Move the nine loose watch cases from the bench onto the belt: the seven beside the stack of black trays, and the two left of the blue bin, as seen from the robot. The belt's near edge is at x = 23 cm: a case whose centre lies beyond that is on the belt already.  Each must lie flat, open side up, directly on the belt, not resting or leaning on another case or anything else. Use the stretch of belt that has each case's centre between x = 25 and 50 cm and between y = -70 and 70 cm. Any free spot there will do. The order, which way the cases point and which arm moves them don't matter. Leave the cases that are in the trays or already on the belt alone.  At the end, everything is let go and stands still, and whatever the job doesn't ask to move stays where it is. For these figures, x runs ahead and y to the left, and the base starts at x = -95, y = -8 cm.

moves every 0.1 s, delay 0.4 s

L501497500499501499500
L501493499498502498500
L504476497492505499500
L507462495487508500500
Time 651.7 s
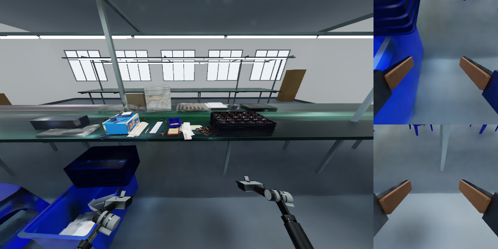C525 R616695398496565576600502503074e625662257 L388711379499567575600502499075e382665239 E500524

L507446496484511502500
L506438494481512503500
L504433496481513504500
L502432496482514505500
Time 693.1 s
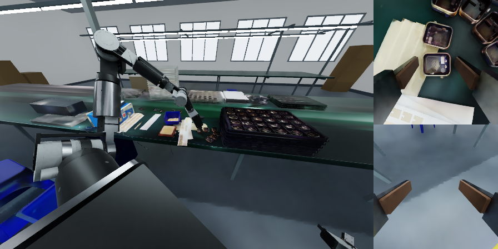C532 R694696290546565561578502438074e610664177 L528607398540591512528500404051e430491376 E540533

hold
L500496500
L500492500
L500484501
L500479503
L498486518
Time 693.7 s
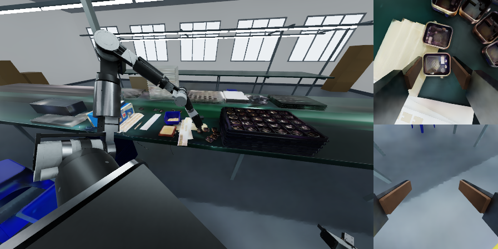C532 R694696290546565561578502438074e610664177 L528606398540591512528500404045e429491376 E540533

L496495532
L494499548
L492500561
L491501564
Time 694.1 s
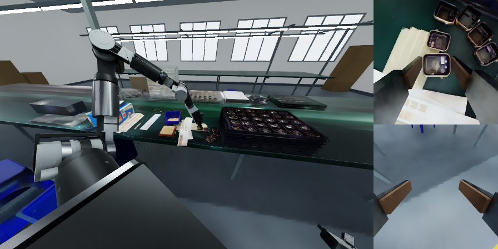C532 R694696290546565561578502438074e610664177 L527600401540591512528500404045e425492377 E540533

L490502565
L490502566
L491502566
L491501566
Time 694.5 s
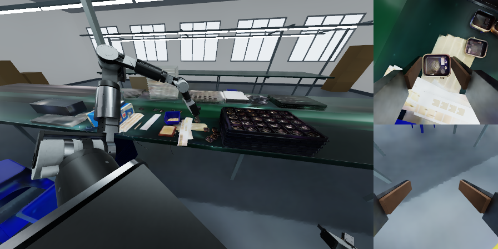C532 R694696290546565561578502438074e610664177 L524599423540591512527501404045e421502387 E540533

L490501566
L491502562
L492504557
L495508541
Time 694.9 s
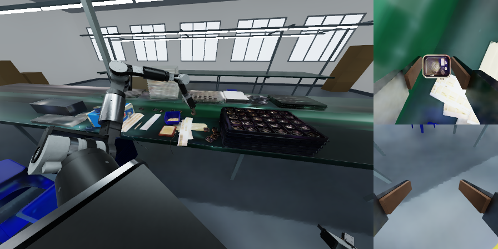C532 R694696290546565561578502438074e610664177 L521599448540591512527501404044e421514395 E540533

L498512525
L499515512
L501519502
L500512500
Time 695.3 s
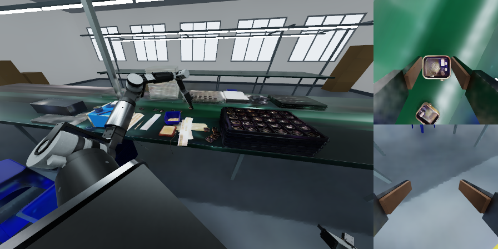C532 R694696290546565561578502438074e610664177 L516599478540591512528500404044e435530401 E540533

L499506500
L500503500500500500514
L500501500500500500512
hold
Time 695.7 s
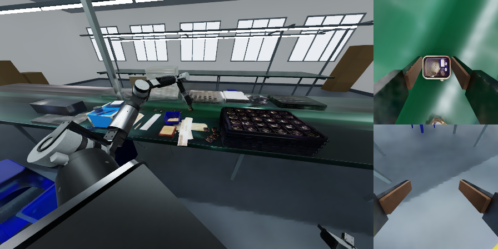C532 R694696290546565561578502438074e610664177 L516606482541591512528500404044e440537403 E540533

hold
hold
hold
L500496500
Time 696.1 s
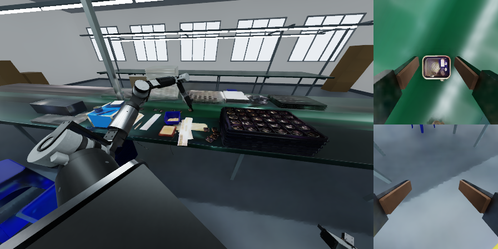C532 R694696290546565561578502438074e610664177 L516607482540591512528500404057e440537403 E540533

L500491500
L501480498
L502472496
L507478480500502499500
L511487465500504499500
L513493449500505500500
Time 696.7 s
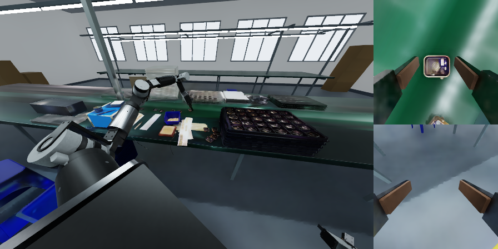C532 R694696290546565561578502438074e610664177 L515604482540591512528500404057e440536403 E540533

L517497437500505500500
L518497435500506500500
L518498433500506500500
L519499433500506500500
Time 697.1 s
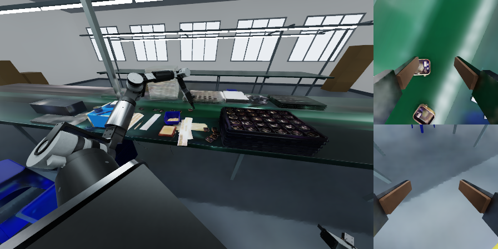C532 R694696290546565561578502438074e610664177 L518596473541591510525500403057e435528401 E540533

L519499433500506500500
L518499433500506500500e505472481
L518499434501506500500e510471479
L516499443501505500500
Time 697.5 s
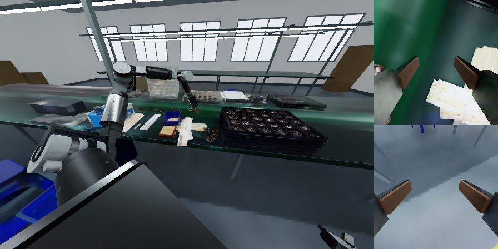C532 R694696290546565561578502438074e610664177 L528596441542591506516499401056e425514395 E540533

L515499448500505500500
L509499468500503501500
L504500485
L502500494
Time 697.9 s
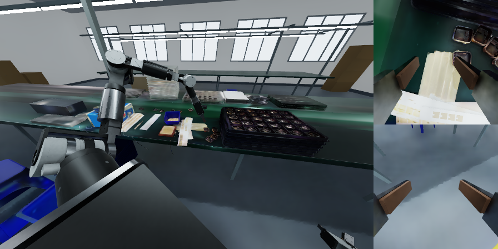C532 R694696290546565561578502438074e610664177 L535596416543590503509500400056e426504388 E540533

hold
hold
hold
L500504500
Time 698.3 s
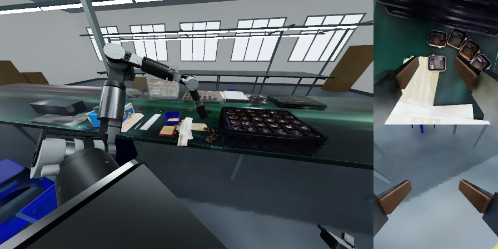C532 R694696290546565561578502438074e610664177 L539596401542591502504500400056e430499384 E540533

L500509500500501499500
L499517500
L499524500
L499519500
L499512500
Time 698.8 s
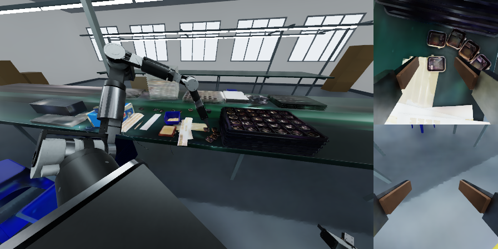C532 R694696290546565561578502438074e610664177 L539597401543590502504500400056e430500384 E540533

L500508500
L500508500
L500505500
L500502500
